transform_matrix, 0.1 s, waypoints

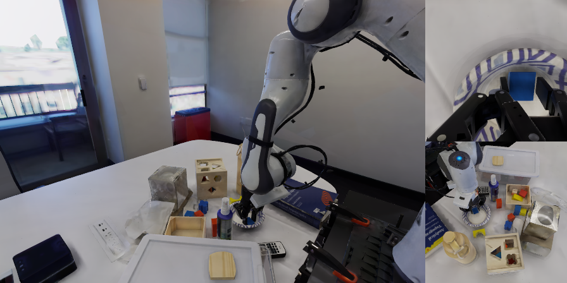R 457 -53 25, 0 0 -100, 38 93 0, 39. Camera 153 514 590, 61 -71 -36, -76 -65 -1
matrix: -0.926 0.378 0.001 0.457 0.378 0.926 0.000 -0.053 -0.001 0.000 -1.000 0.025; gripper: 0.039

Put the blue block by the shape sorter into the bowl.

matrix: -0.928 0.372 0.003 0.464 0.372 0.928 0.003 -0.046 -0.002 0.003 -1.000 0.065
